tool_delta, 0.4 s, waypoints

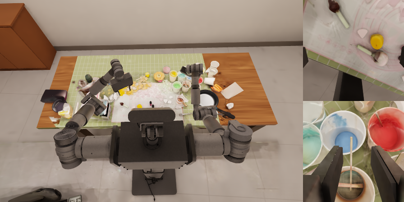R 318 1084 821, 30 84 45, 84 -1 -54, 23. L -222 1032 640, 2 100 -5, 88 0 48, 79. Camera 1255, -1 88 47, 100 2 0

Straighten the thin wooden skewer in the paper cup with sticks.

R499491536499475503499 L500500500500500500501
